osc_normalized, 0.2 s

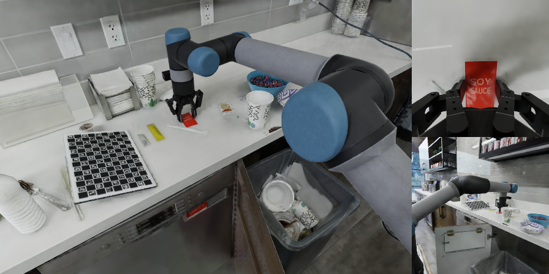R 852 210 17, 0 0 -100, -8 -100 0, 45. Camera 179 514 524, 67 -38 -64, -52 -85 -5

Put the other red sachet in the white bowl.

[0.001, 0.001, 0.008, 0.000, 0.000, 0.000, -0.04]
